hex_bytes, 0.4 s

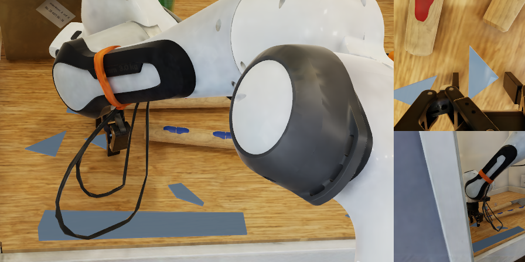R -32 855 679, 0 100 0, 39 0 -92, 59. Camera 870, 11 77 63, 99 -14 0

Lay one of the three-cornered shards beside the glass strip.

80280280780080080054C
